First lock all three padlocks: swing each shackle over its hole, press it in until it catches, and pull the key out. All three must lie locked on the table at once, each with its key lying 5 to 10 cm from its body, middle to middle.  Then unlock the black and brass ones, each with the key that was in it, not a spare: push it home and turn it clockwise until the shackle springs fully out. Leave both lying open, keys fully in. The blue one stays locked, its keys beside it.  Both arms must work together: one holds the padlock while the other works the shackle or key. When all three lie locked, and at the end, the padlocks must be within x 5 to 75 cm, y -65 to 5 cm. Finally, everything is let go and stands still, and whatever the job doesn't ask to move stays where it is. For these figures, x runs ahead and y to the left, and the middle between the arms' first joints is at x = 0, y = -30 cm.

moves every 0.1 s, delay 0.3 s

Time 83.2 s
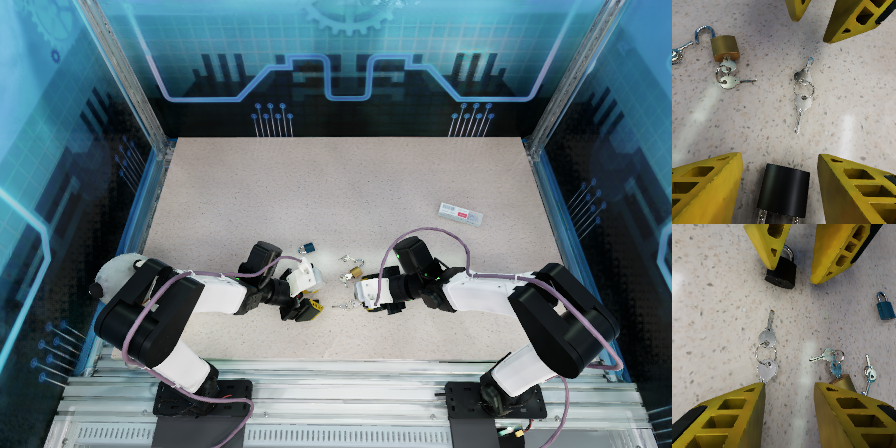C556 R509723349430569519482458589028 L485728349576563514527488404046

R505463511536487511500 L520484540506480504500
R499464507529488511500 L516485534507484502500
R497463505527487511500 L514486531506485502500
R497463504526487511500 L511489528505485503500
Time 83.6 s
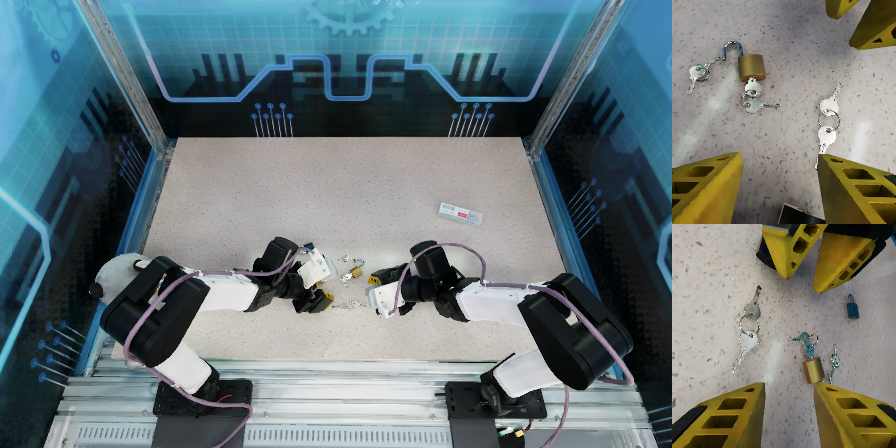C556 R514722352428562531478437575028 L491727355570567524540492409046

R499465503526487510500 L513488527505486503500
R496468500521488509500 L512486525505489501500
R495468499520488509500 L510487523505490501500
R496469498520489509500 L509488522505490501500
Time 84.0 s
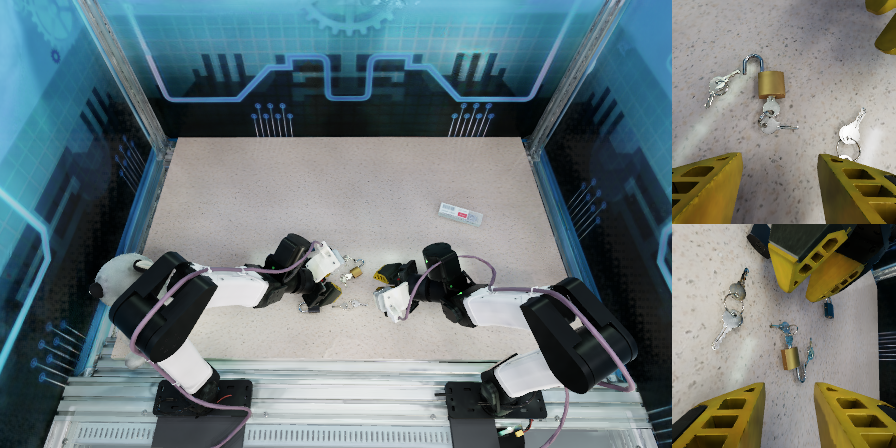C556 R517719355425555538476425561028 L494727359564570531549494413046

R498471498520489509500 L512488521505490502500
R499471498520489509500 L513487522505490501500
R498470498520489508500 L512487522505490501500
R496473497516490507500 L509487521506491500500
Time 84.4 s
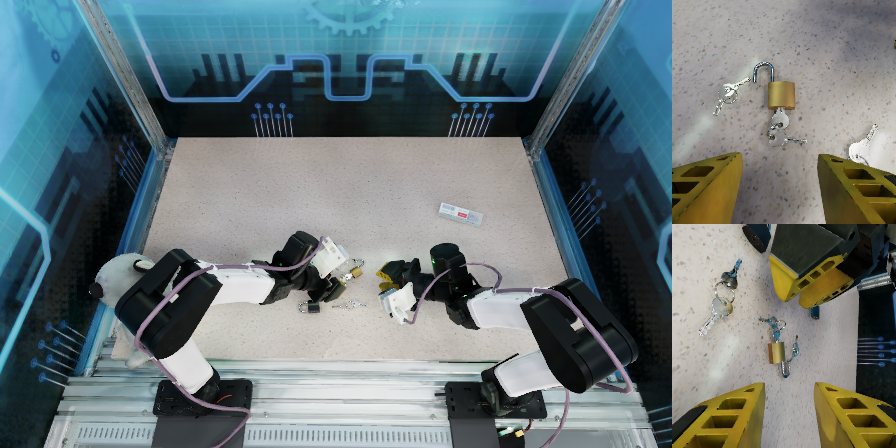C556 R518717356423549541475418551028 L495727361560572534554495416046

R494476495513491507500 L507488518506493500500
R493478494511492507500 L507487516506494499500
R494480494509492506500 L507487516506495499500
R494481494508492506500 L508486516506495499500
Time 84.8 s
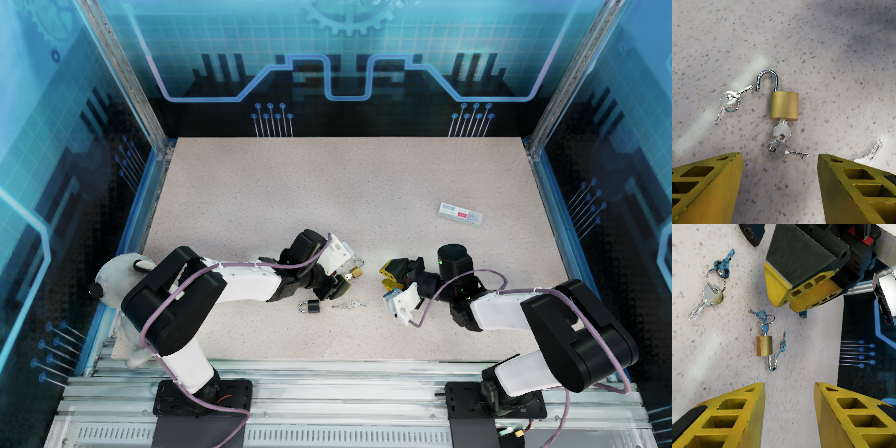C556 R519715357421544543475413543028 L497727363558573536558495418046

R495482494508492506500 L508486516507496499500
R495483494507494505500 L507487514506496498500
R496486495505495504500 L504492509504497499500
R497490496504496503500 L502496506503498499500
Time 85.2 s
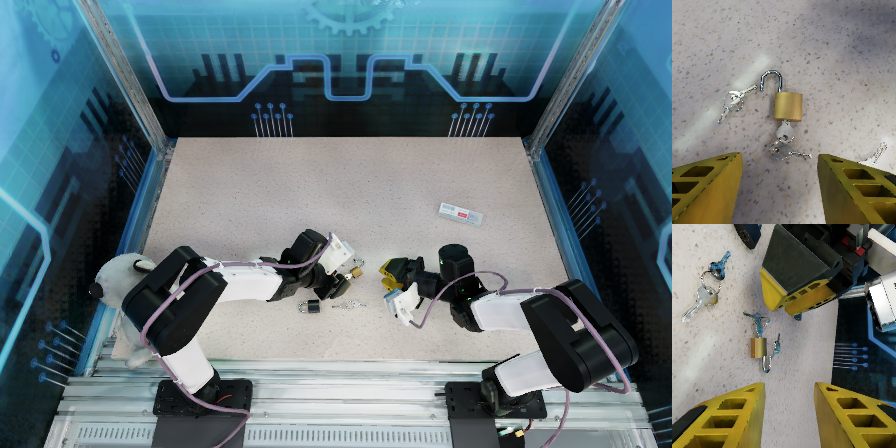C556 R519714357420541543475411539028 L497726364556573538559496420046

R498495498502498502500 L503496505
L503496503
L503495503
R501502500 L503496502
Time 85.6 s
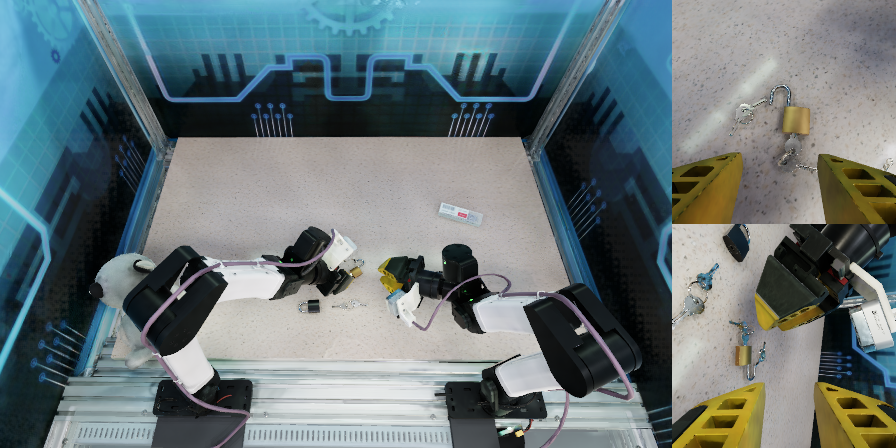C556 R518710356416535541477408533028 L498725366555572542562499421046

R501502500 L502497501
R501502501 L502498500
R501502501
R501502501
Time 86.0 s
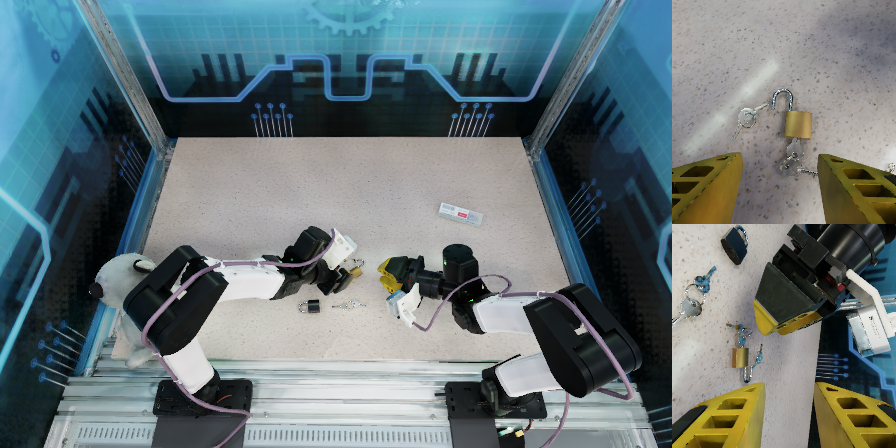C556 R517709356415535541478408532028 L498724367555571543562499422046

R501502501
R501502501
R501502501
hold
R501502501
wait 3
L509507503500503500500
L516512505500505500500
L517513505500505500500
L516513503500505500500
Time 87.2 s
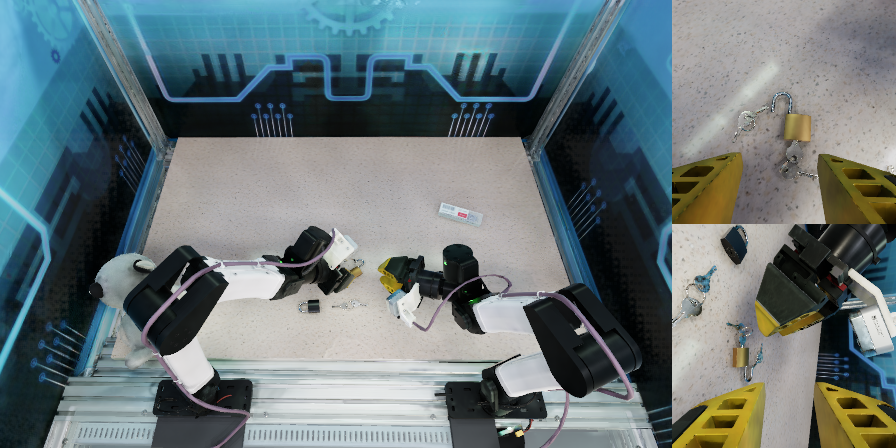C556 R518709356416535541478408532028 L499724367556571544562500422046

L515509502500506499500
L516508502501506499500
L514508501500506499500
L512508500500506499500
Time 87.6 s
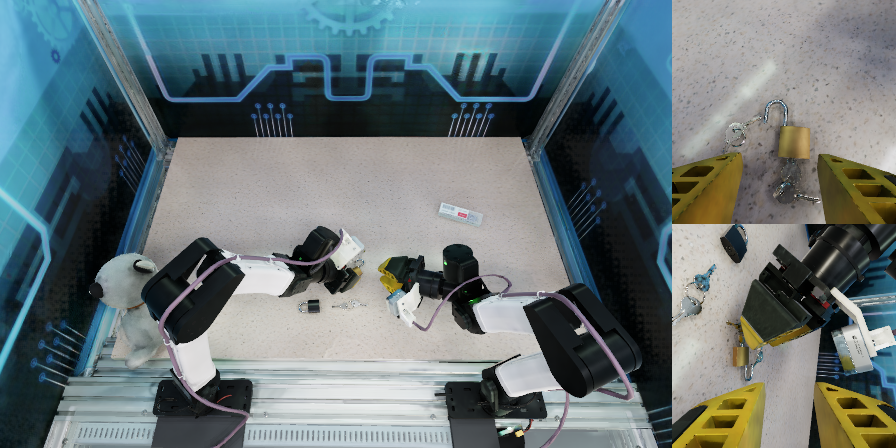C556 R518709356416535541478408532028 L503728369556572542560500420046

L509506499500505499500
L506507498500504500500
L504508497500504500500
L503510497500503500500
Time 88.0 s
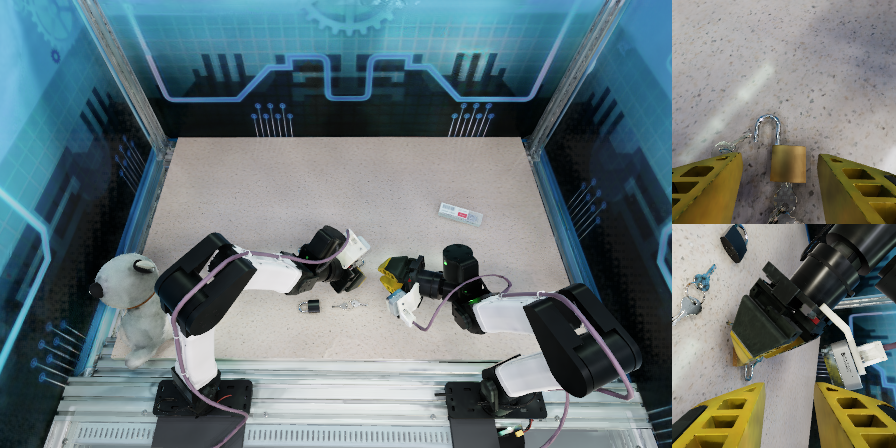C556 R518709356416535541478408532028 L507730370557571541558500419046

L502511498499503500500
L501509497
L501507497
L501505497
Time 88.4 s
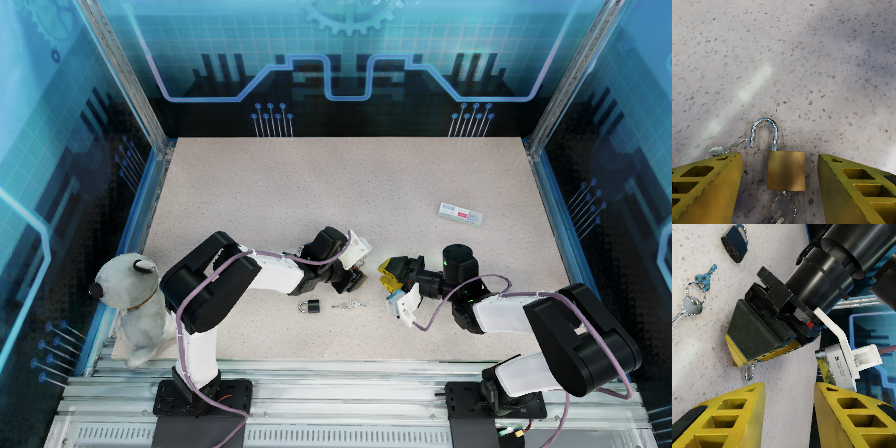C556 R518710356416535541478408532028 L508731370558571541557500418046

L501505496
L500505496
L500505496
L500505496
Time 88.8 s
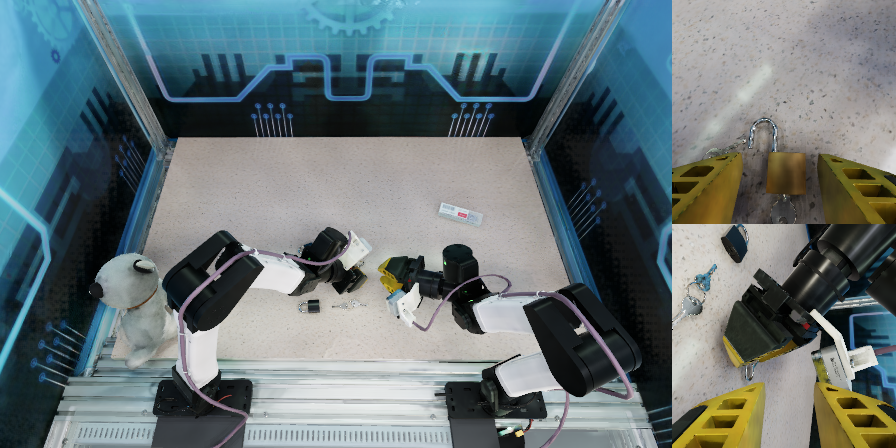C556 R518710356416535541478408532028 L508732370558571541557500418046

L499505497
L499503498
L498502499
L498502499
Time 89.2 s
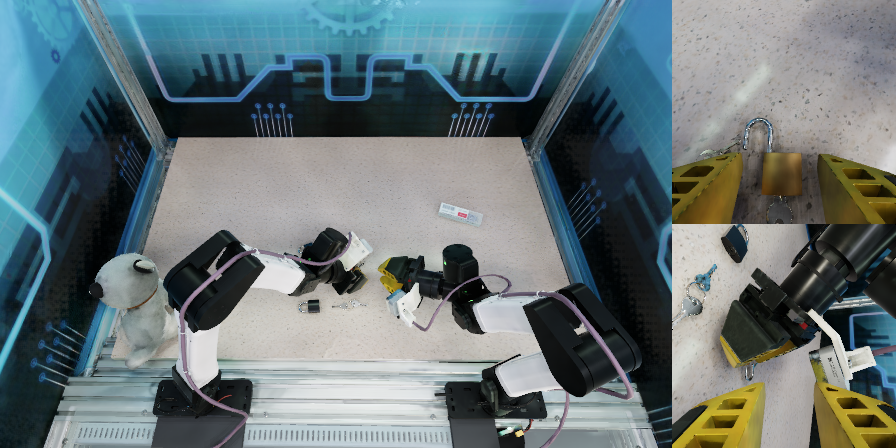C556 R518710356416535541478408532028 L508732370559571539556499417046

L498502500
L498502500
L498502500
L498502499
L498502499
L498502499
L498502499
L499502499
L499502499
L499502499
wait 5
L499500500500500500460
L499500500500500500460
L500500500500500500475
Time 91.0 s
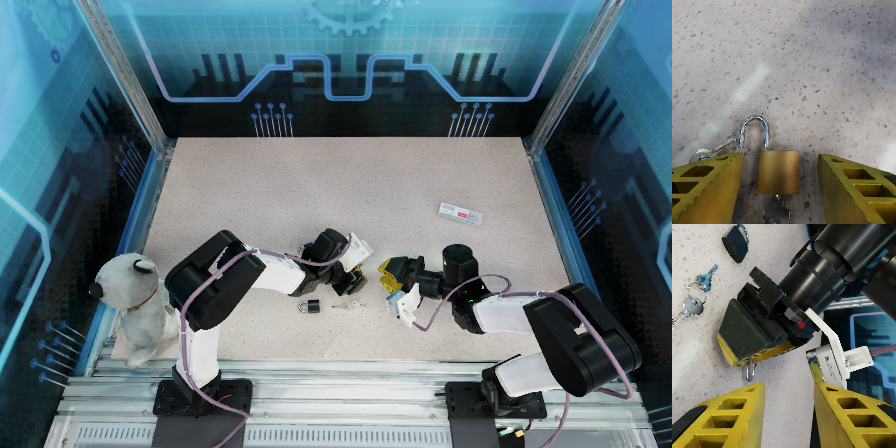C556 R518710356416535541478408533028 L508733369559571538555499416046

L500500499500500500478
L500500500500500500478
L500500500500500500478
R499500500 L500485500500502499490
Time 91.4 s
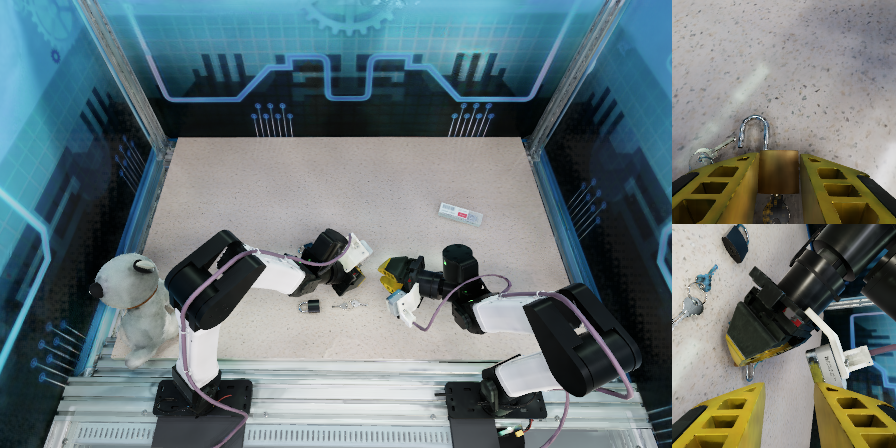C556 R518710356416535541478408533028 L508733369559571538555499416023

R499500501502499500500 L500470499500505499490
R498500502 L501467499501512497490
R498499502504499501500 L502464500501518495490
R497496503506499502500 L504462504502522492490
R496493504507499502500 L507462503503525490490
R496491504508498502500 L509462500503527489490
R496491504509498503500 L509462497503528489490
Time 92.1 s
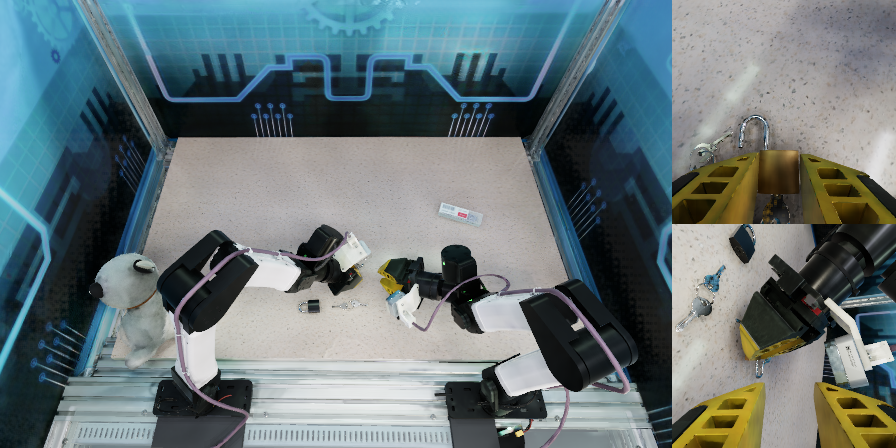C556 R518712356416537540477409535028 L507732367562572532548497413023

R496491504509498503500 L508464495503528490490
R496491504510498503500 L506467493502528490490
R496489503510498503500 L504472491501529491490
R496490502510497503500 L502476489499529492490
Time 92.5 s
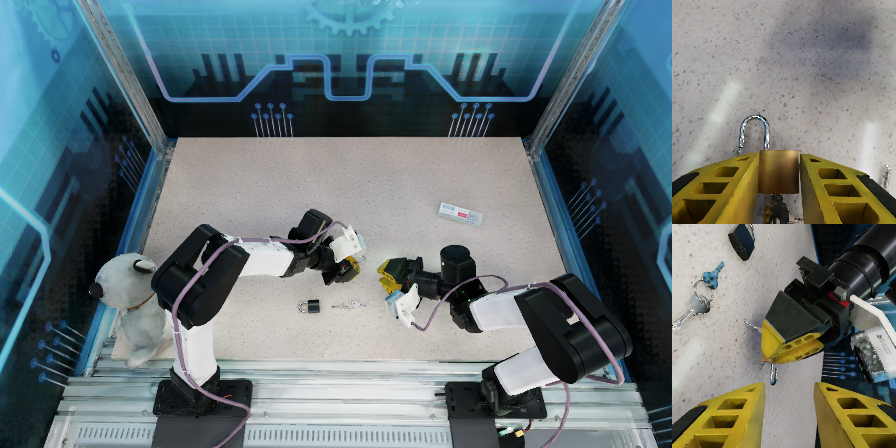C556 R517712357416536541477409534028 L507726369572567518529495404023

R496491501509497502500 L499482486498529492490
R496492501509497502500 L496484482497529493490
R496491501509497503500 L494486480496527493490
R496492501509497503500 L494485480496525493490
